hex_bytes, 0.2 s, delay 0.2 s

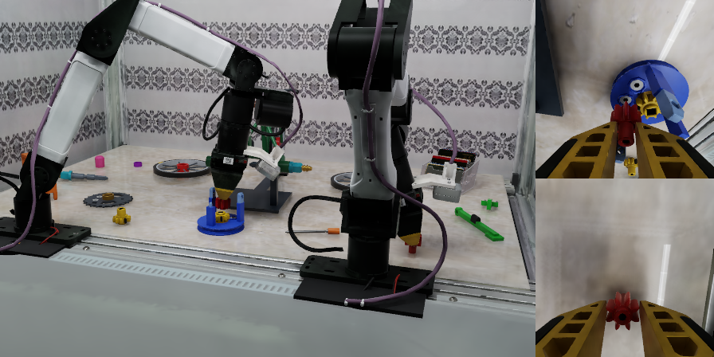R 251 366 973, 33 94 -7, -23 1 -97, 27. L -81 335 1116, -16 99 0, -2 0 -100, 13. Camera 398, 0 27 96, 100 -1 0

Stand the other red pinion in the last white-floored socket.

800800800800800800FFF808800816800800800FFF
